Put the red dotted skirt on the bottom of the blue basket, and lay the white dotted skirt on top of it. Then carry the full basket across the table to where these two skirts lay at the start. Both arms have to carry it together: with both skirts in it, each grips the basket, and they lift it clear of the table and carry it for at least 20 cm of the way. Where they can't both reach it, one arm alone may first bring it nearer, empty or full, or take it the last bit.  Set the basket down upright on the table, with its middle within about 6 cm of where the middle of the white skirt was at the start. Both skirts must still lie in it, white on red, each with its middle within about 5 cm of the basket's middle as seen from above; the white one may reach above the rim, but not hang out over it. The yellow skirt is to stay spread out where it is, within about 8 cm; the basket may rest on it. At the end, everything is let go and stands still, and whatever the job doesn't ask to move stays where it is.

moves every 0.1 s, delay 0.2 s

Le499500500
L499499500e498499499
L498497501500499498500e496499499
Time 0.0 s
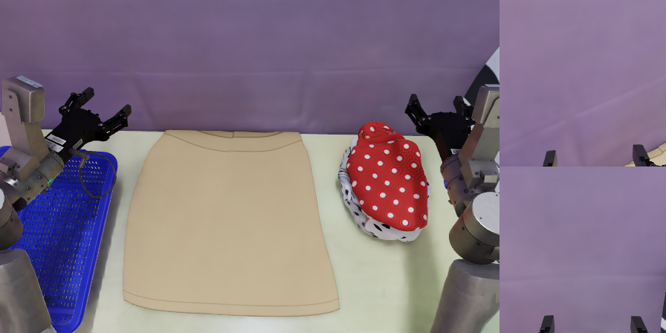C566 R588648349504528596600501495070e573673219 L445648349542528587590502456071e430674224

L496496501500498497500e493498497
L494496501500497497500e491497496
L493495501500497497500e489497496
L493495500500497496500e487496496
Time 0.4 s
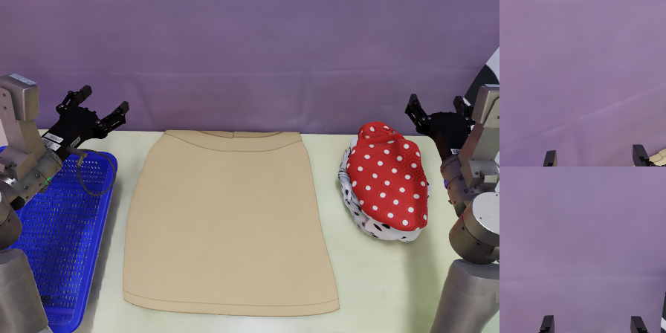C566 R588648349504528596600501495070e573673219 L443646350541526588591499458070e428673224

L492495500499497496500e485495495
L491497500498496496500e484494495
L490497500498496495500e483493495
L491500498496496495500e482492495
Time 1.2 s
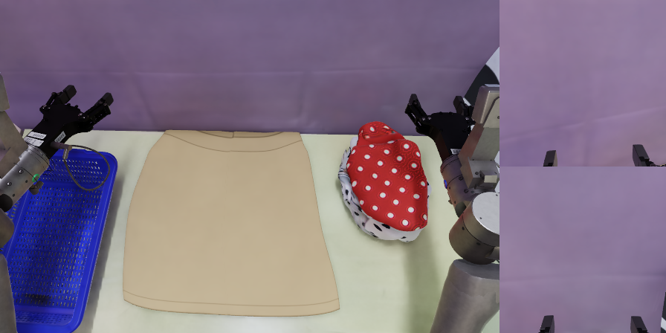C566 R588648349504528596600501495070e573673219 L437644350535526590593482469070e415668221

L495512493491497497500e480488496
L496516491489497497500e480487497
L497516489488498499500e480486497
L497518487488498500500e481485498
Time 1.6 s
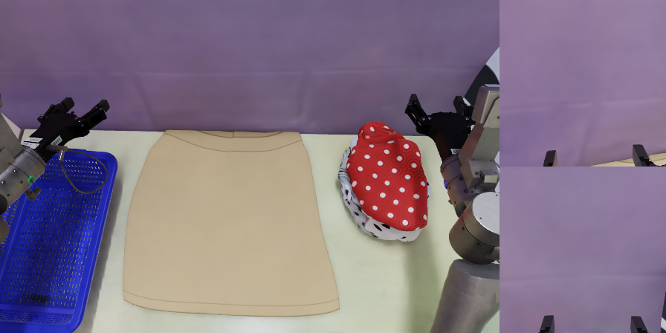C566 R588648349504528596600501495070e573673219 L435649348532536588593472477070e408663219

L498519486488499501500e482485498
L500521483487500501500e482485499
L500520482487500502500e483484499
L500519481487500503500e484484500
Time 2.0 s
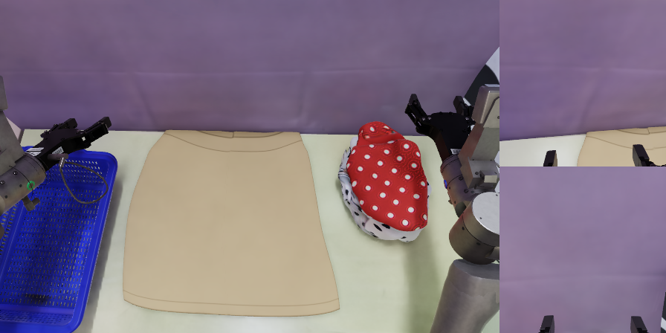C566 R588648349504528596600501495070e573673219 L434657342531551580593468485070e400658219

L500518480487501503500e485485501
L500517479488502503500e486485501
L499516479489502504500e488486501
L500514480489503505500e489487502
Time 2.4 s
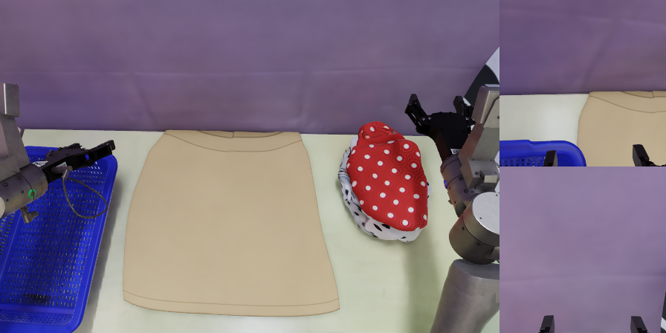C566 R588648349504528596600501495070e573673219 L434665334529567569594468491070e394652219

L500512481490503504500e490488503
L499510483491503504500e491489502
L499509484492502504500e492490501
L499507487494502503500e494491501
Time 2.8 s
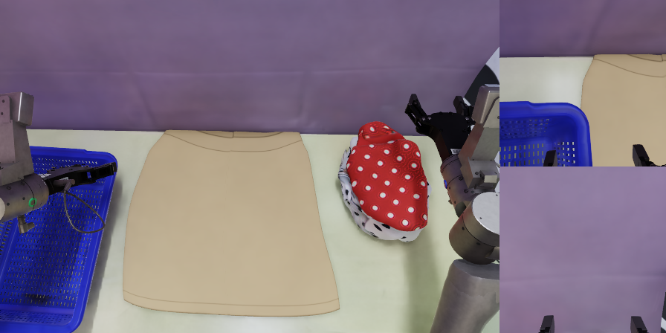C566 R588648349504528596600501495070e573673219 L434671325528578556596472492070e389647219

L500506489496502502500e495493500
L499504492497502502500e497495500
L500502495e498497502
Le499499502
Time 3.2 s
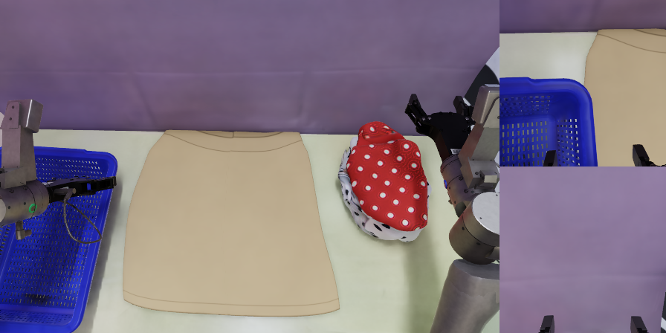C566 R588648349504528596600501495070e573673219 L434673320526583549596475492070e387643220

hold
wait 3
R496510497493498499500 L502508505
R491520494485495498500 L504517510499499500500
R490518492484494498467 L505524509e496495507
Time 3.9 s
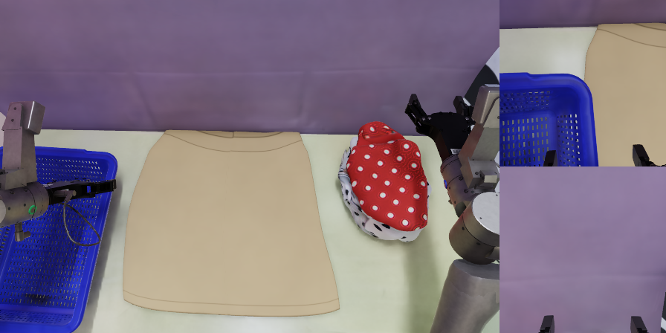C566 R588649349504530595600501496070e574673220 L434674320525584548597476491070e387643220

R492517491484494498467 L504524508e494491504
R493519487485494498480 L501524502
R496509493491497498500 L501514500
R499512489487498496500e578457502 L501512500e492487501
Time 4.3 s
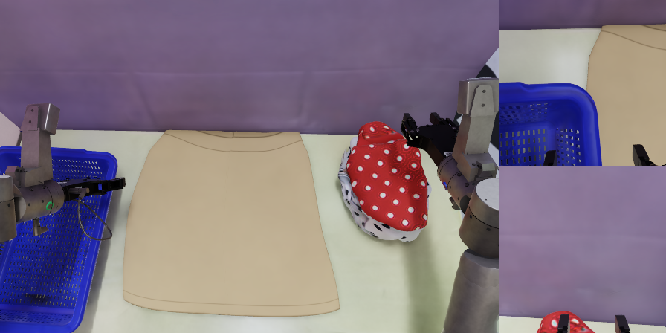C566 R583658345496551586600500505040e583669223 L435682324525584548597476492070e386642222

R498516483482496496500e581443507 L500512501e488481501
R500522475477495495500e577435509 L497514498
R504523470476495494500e567433509 L498508499499500501460
R508520469477495494500e553438508 L499503500499499500460e492486503
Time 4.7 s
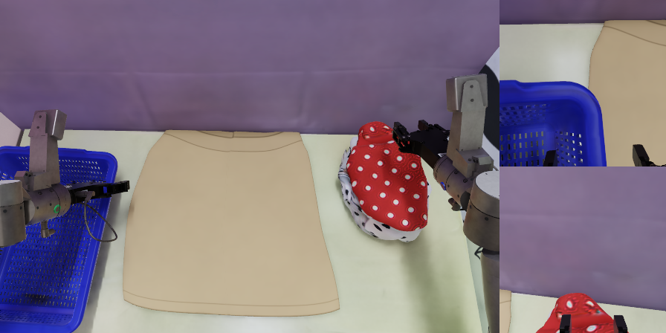C566 R579661342491561579599501511039e604658223 L436687324525584548597475492070e384638222

R511515473481497494500e538448507 L499501500500499500460e491483503
R511506483488498495500e522464505 L498502499500500501461
R506501491493498497500 L499502499500500500473
R504501493495499498500 L500501500500500500473
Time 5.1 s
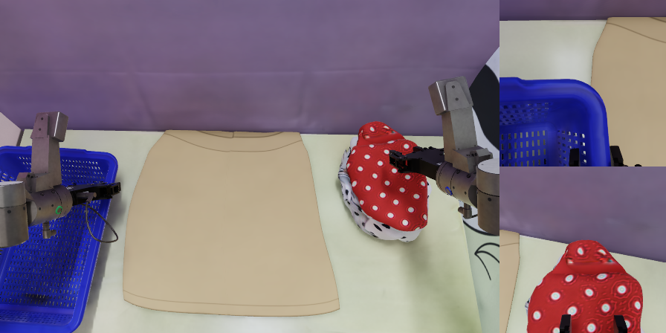C566 R578667331489580559598500517039e620640226 L436688324525584548597476492028e382634222

R502502494496500499500 L500501500499500500473e494488503
R502502494496499499500 Le494486504
R502502494496499499500e509481501
R503501495496499499500e508480501
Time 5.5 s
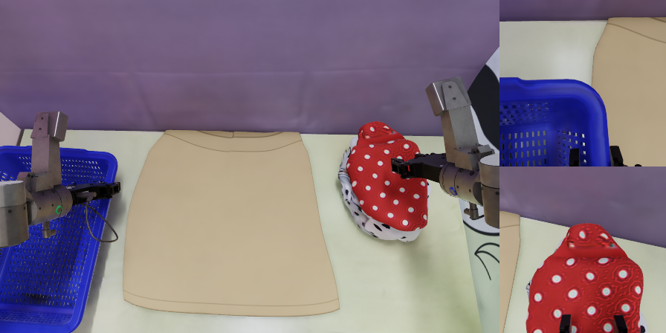C566 R579668328489584553598500520039e624634227 L435688324525584548597476492028e381633223

R504500497
R503500500
hold
hold
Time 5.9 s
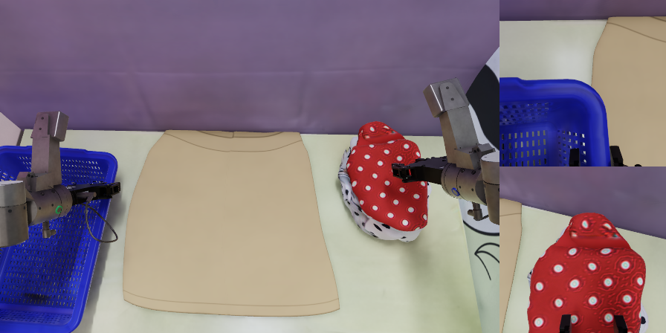C566 R579669326489586549598500521039e626629227 L435688324525584548597476492028e381632223

hold
hold
hold
L505492501
L509484503
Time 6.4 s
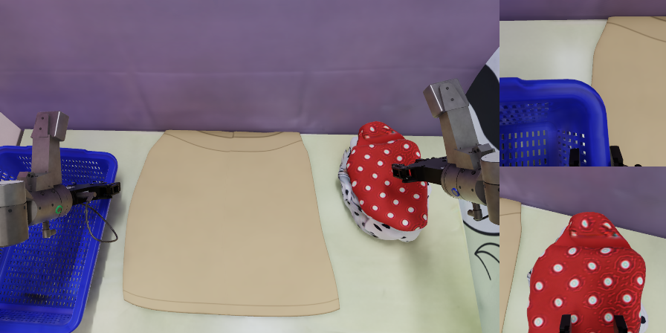C566 R579669326489586549598500521039e626629227 L435688324525585547597476492028e380631224

L519475508
Re506484500 L524471512502500501490
Re507481500 L521475511503500501475
R505498500 L524483512503501502476
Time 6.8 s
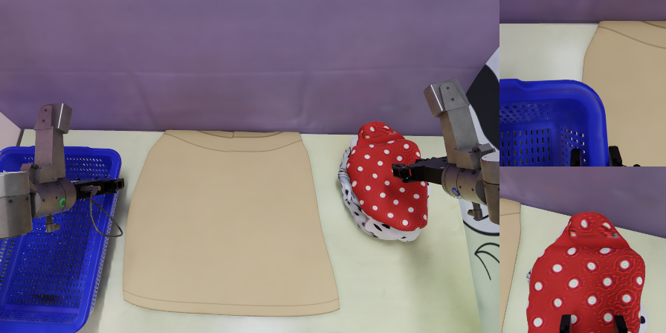C566 R578669326489586549598501521039e626628227 L440683325524585546597475494025e379627230

L532488514501500501477
R499501499 L531488515501500502478
Re505484500 L540487519502500500478e526554536
Re505482500 L546486520503501498490
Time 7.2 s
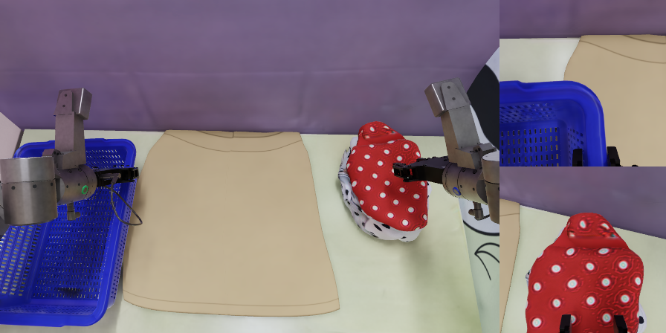C566 R579669326490586549598500521039e627624227 L448679328521586546598479496022e379620243

R502498500 L538489518
R499508502 L537491517e524515534
R499517504 L536492518e522505536
R500523504499499501500e501495503 L533493518502500500490
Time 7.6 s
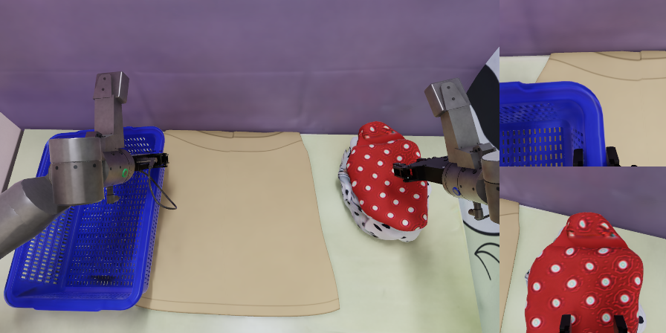C566 R579669326490586550598500521039e628621227 L463676335521586547598479496021e390637256

R501524503e501493503 L534493518
R504523504 L535493519501499500490e519482537
R503523504 L532493519e519480535
R501523501 L532498517
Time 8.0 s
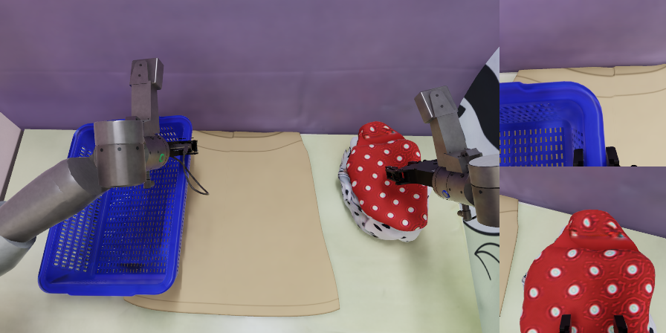C566 R579677328488586549597500522039e628622228 L477676341520586548598479497021e399638269

R502521499 L533505514
R502518499 L530508511
R502519498e501494502 L524515505e514495514
R502521496e501493503 L520522501e509494510
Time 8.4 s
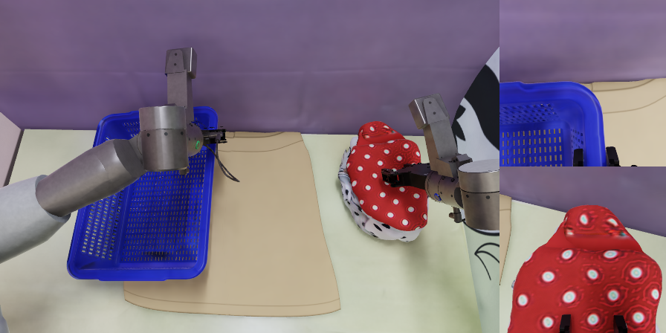C566 R579683330488586550598500522039e628623228 L489677347519586548598480497021e408635279

R503518494497499499461 L513522499
R503515492496499499461 L511519498
R503500491496499499474 L506510499500500500527
R502485491496499499484 L503506498499500500527e500489506
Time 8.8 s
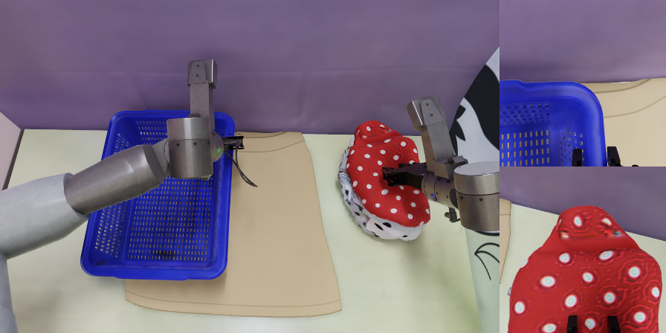C566 R579685331488585552598500522022e628622229 L496685347520585549598479497023e412635282

R502471495498500499484 L499496498500500501521e496483507
R500462501501500500485 L495481505502500501505
R500463502 L497479504
R501475502 L498485503
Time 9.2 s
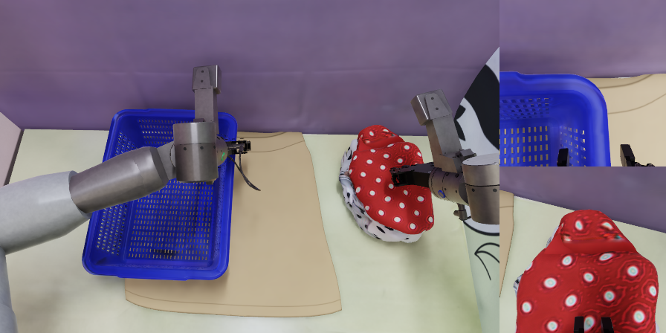C566 R579678328489587547598500522015e628620229 L497687346519586547598480497048e412633284

R500466502e504479502 L496476503
R500452500e504473504 L493464503e492477504
R502463503 L495471506e493480504
R502486503 L497486505503499500500
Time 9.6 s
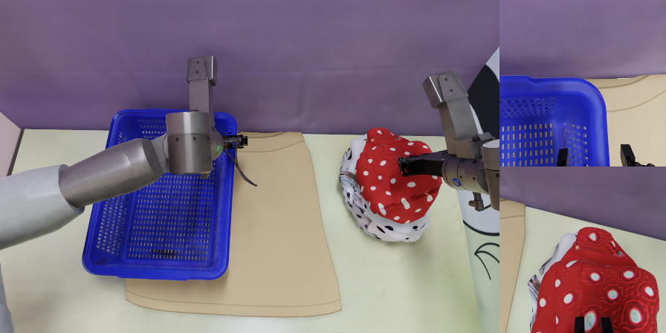C566 R579665328488588547597501522014e629616230 L495680346519586546598480497048e411630284

L500496500
L501496501
L501496501
L501496501
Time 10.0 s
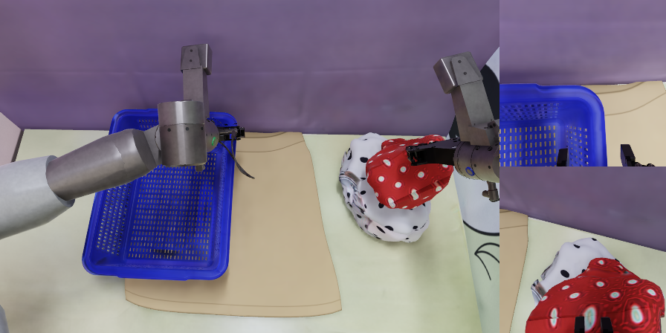C566 R579659329489587549597500523014e629612231 L494676347519586548598480498048e409625285

L501497501
L500498501
hold
hold
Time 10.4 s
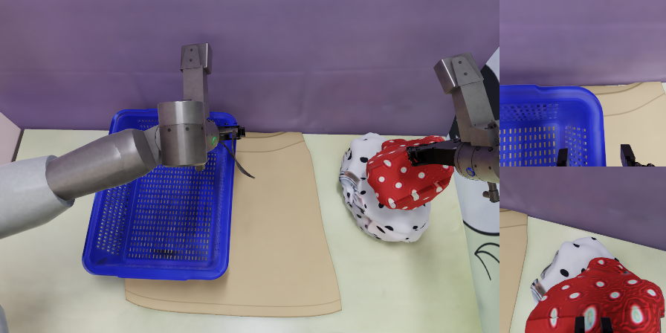C566 R579659329489587549597500522014e629611230 L494675347519585548598479497048e410625285

hold
R495497500 L486499497
R491495500501499501490 L471499493501500499500
R489493502 L465501491
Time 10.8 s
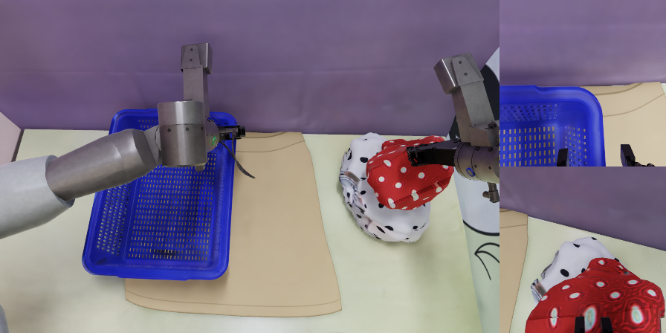C566 R579659329489587548598500522014e629611231 L493675347519585549598479497048e408625284

R486491502501499501490 L465502489501501499500
R481488503501499502490e498489508 L465501489
R480489502502498502490e498487508 L464501490
R476486503502498501490 L466501490501499499500
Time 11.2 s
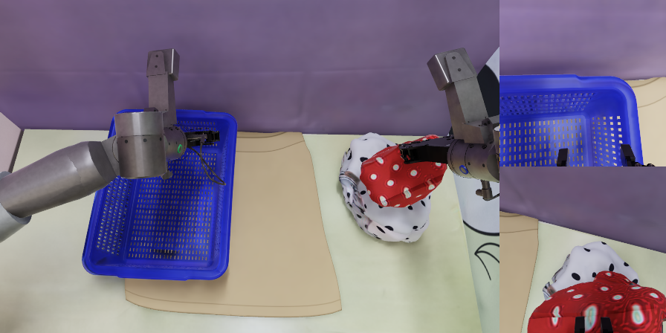C566 R574656329486586549597502523014e629610233 L480674344522584550597477496048e396622275

R470485502502498502490 L465502489
R469485503503497503490 L464502489
R469487503502497503490 L466501490500500500500
R467487503502497503490 L466501490501500499500
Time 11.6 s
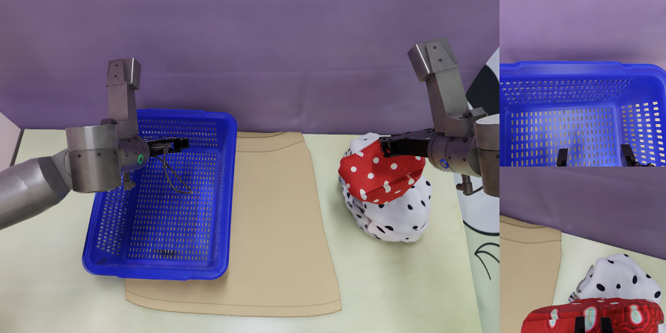C566 R564651330482584551597505526014e627607237 L466674341523583551597476496048e386616263

R464486503503497503490 L464501490
R478491502e494491510 L477502493
R477493502502498502490e494492511 L478501494500500500500
R472492503502498502490 L472501491
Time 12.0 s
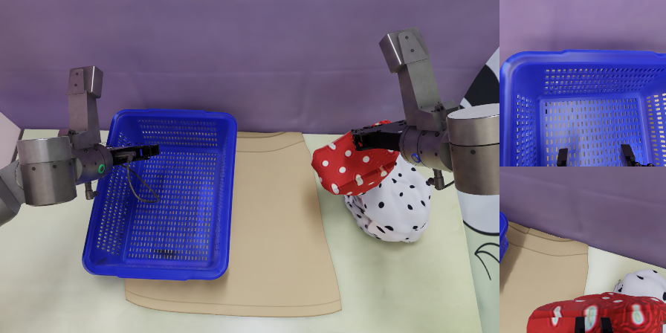C566 R551646331477582553595508529014e624606244 L453674338523582552597475496048e379609250

R465492502502497503490 L462502490501499500500
R464494502502497503490 L464503488
R464495503502498503490 L463503487500500499500
R465496503502498503490 L464502489
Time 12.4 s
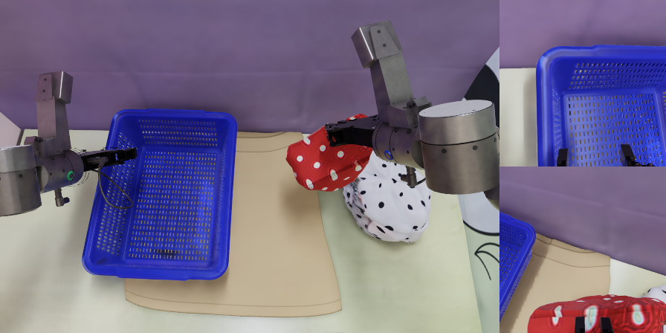C566 R539643332472579554594511532014e620604249 L442673335525580554596473495048e376602240

R466499503502498503490 L476503493
R466500505502498503490 L491503497
R467501505502498503490e482513517 L499502498
R468501505502498503490e481515517 L499502499
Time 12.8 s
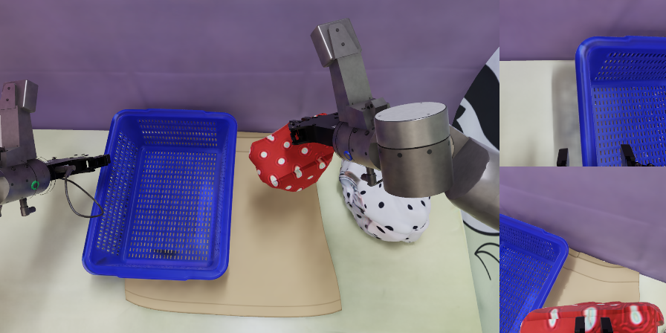C566 R524641333466576556592514536014e614604256 L432674332526580554596473494048e375596231

R465502504501498504490 L499502499
R466501505502499504490 L499502499
R466500505502499504490
R466502504501498503490
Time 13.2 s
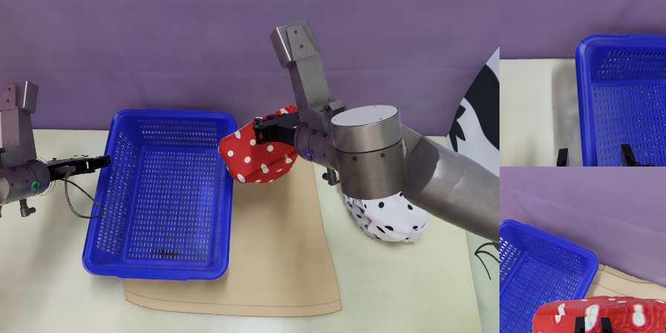C566 R510641334461572557590517540014e606608263 L432674332526580554596473494048e375596231

R467502504502498503490
R466502504502498503490e476513512
R465503504501498503490e474514512
R466502504501498504490
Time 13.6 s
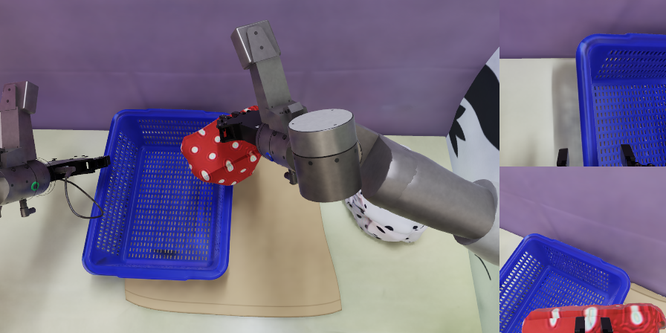C566 R495641335456568558588520544014e598611269 L431674332526580554596473495048e375596231

R466500505502498504490
R466501505502499503490
R475503503501499502490
R477503503
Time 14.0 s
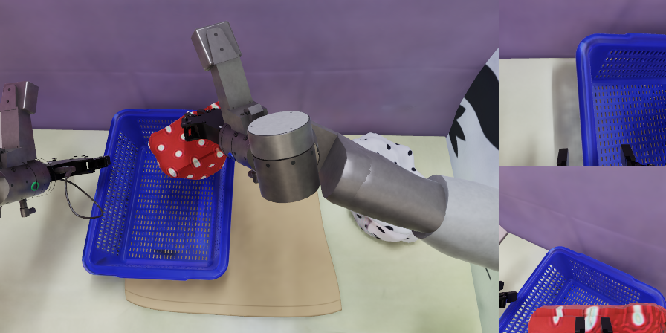C566 R481641337450564559585523547013e589614273 L431674332526580554596473495048e375596231

R474502506500500501490
R473508504500500500490e473507505
R478516505499501499490e475508504
R484528503497502497490
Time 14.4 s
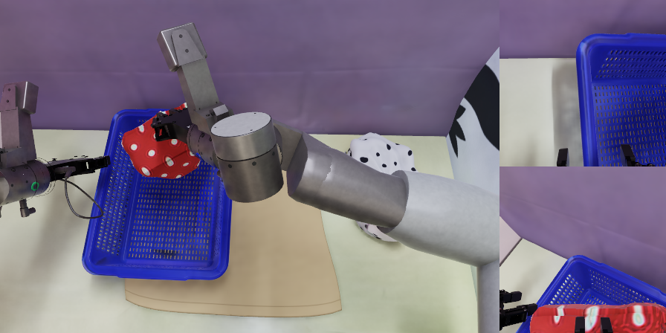C566 R470641337448562558584524549013e580615276 L431674332526580554596473495048e375596231

R489534503497502496490
R494526503498501497490
R498527503497501497490
R499533504497502496490
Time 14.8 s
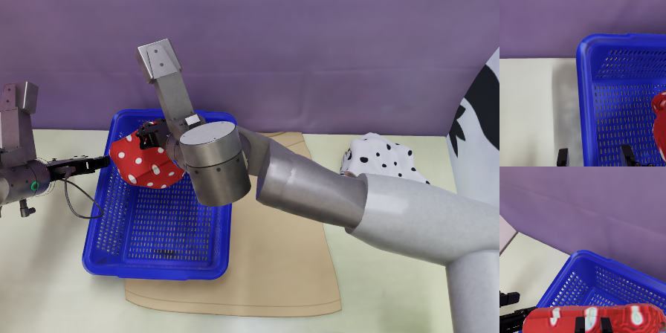C566 R464651338451566557585522548013e572618277 L431674332526580554596473495048e375596231

R500532502497501496490
R498532501497501496490
R498535503497502495490
R498532502498501496490
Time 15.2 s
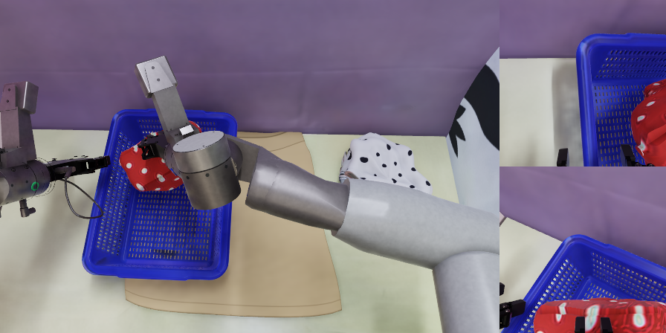C566 R463662338455570555586520546013e568621277 L431674332526580554596473495048e375596231

R500530498
R501534494
R502535492e499522492
R502531485e501523491
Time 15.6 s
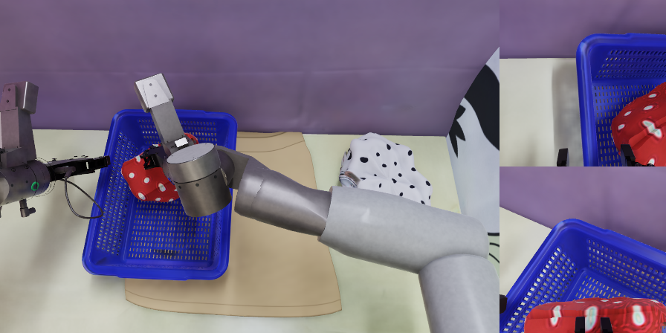C566 R461674337457572554587517545013e565625276 L431674332526580554596473495048e375596231

R501529478
R499526474
R498517483
R499512486
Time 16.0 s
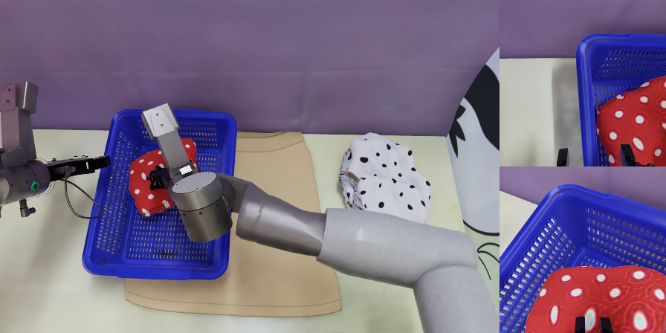C566 R462686331458573555588517544013e566632273 L431674332526580554596473495048e375596231

R499509485
R499510483
R499508486
R499507488e501511494
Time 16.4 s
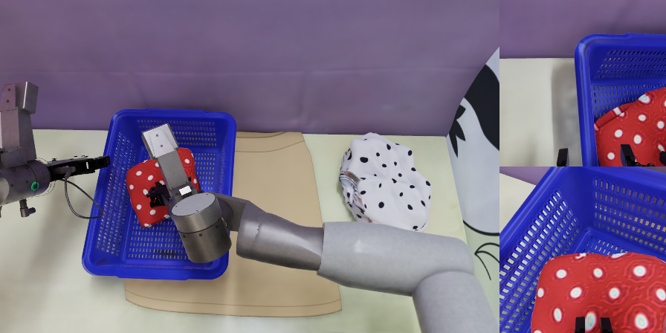C566 R461690326458573554588517544013e566636271 L431674332526580554596473495048e375596231

R499506490e500511494
R499506491
R499505492
R500505492
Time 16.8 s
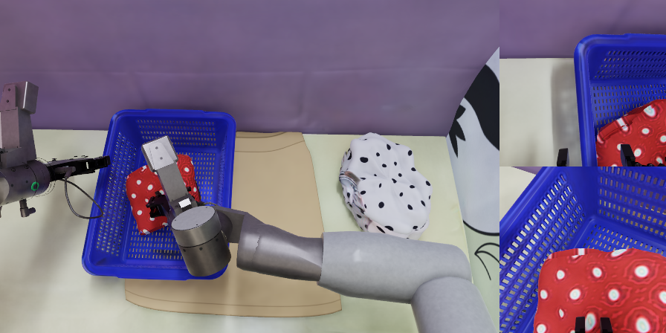C566 R461692322458573554588517545013e567639270 L431674332526580554596473495048e375596231

R500506491
R500505494
R500503497499500500528
R500502498499500500528
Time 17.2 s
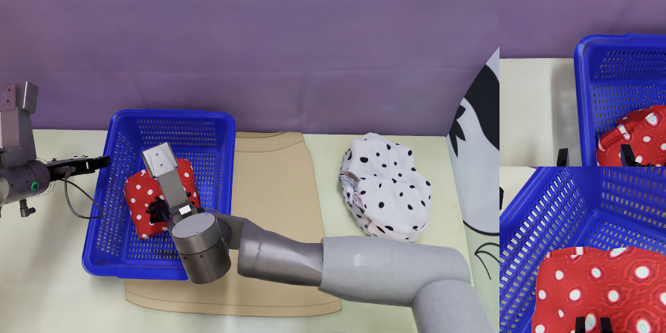C566 R461693320458573554588517545013e567640269 L431674332526580554596473495048e375596231

R500502498499500500522
R500503499500500500506
R501503499
R501503499
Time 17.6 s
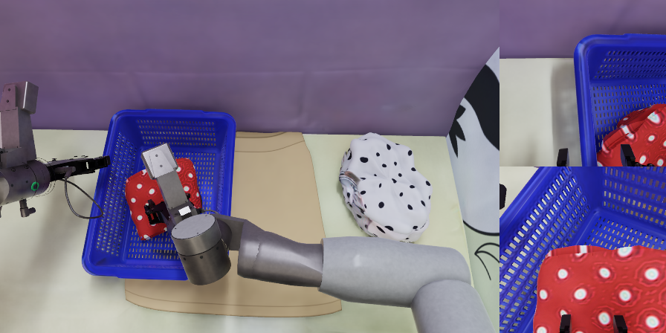C566 R461693319458573554588518545039e567640269 L431674332526580554596473495048e375596231

R501502499
R501502500
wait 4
R504478499
R507455499
R510438501501500501500
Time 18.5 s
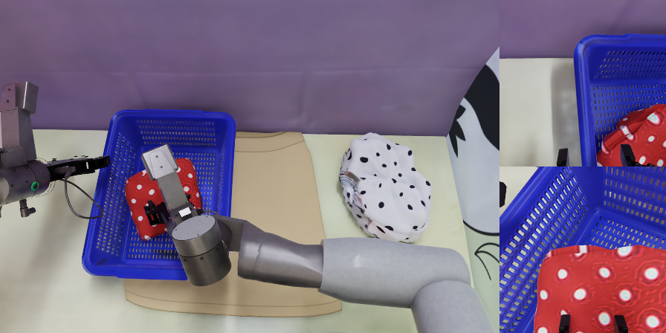C566 R462693318458573554588517544040e568639269 L431674332526580554596473495048e375596231

R515438500
R523456499501500500500
R528472498
R531480497501500499500
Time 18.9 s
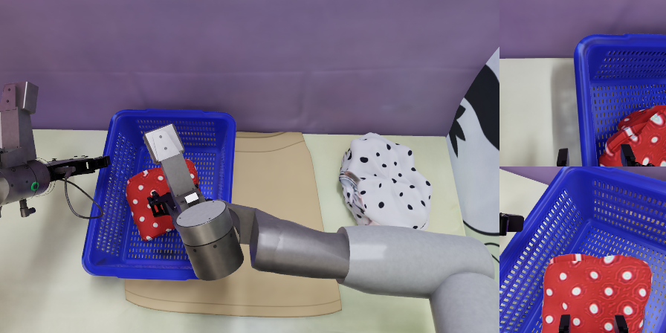C566 R468675317460575553588517544040e573634271 L431674332526580554596473495048e375596231

R519485498
R519490498501500500500e520484500
R527494495500499499500e528482498
R535493497501500498500
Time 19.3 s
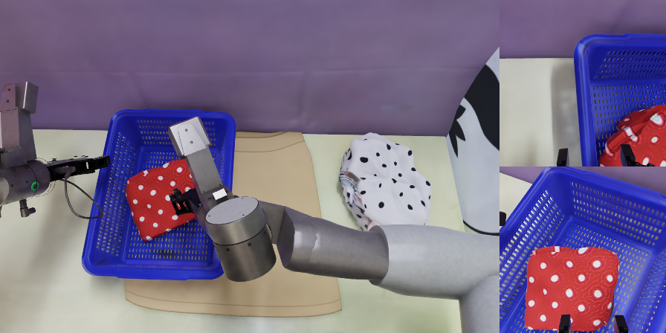C566 R479670315461576552589516543040e583631270 L431674332526580554596473495048e375596231

R521494498
R521494497500500499500
R528494496e527482492
R535493497500500499500e532479488
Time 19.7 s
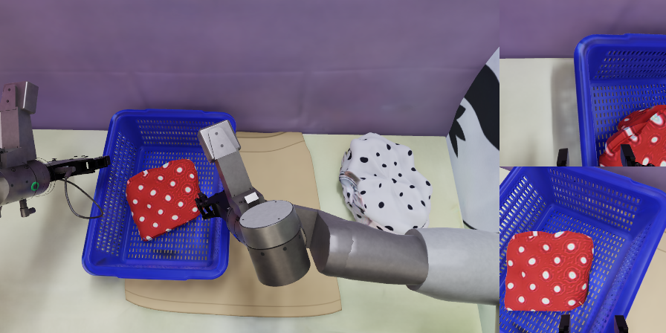C566 R491670313464577552589514543040e593626267 L431674332526580554596473495048e375596231

R523494499
R521494500501500498500
R528496499
R535495500500500499500
